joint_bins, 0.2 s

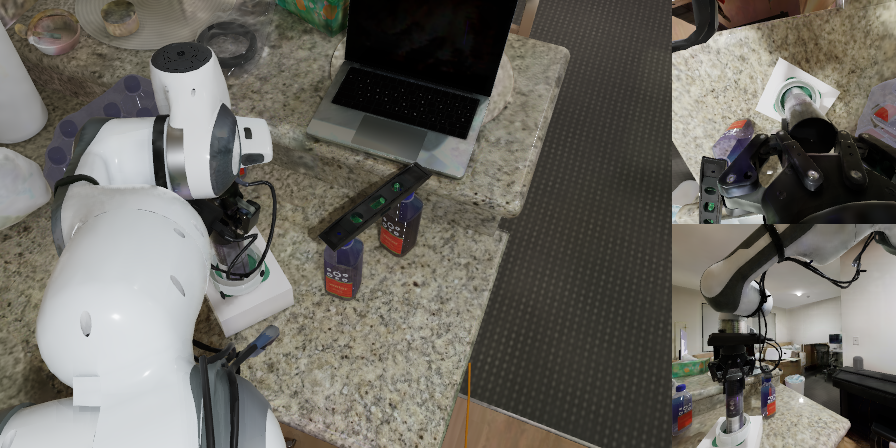R joints -1 -6 23 -125 3 119 38, 477 197 209, 0 -1 -100, 28 96 -1, 51. Camera -10 -130 1034, 54 16 -83, 29 -96 0

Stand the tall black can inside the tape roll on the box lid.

128 129 128 127 128 130 128 32
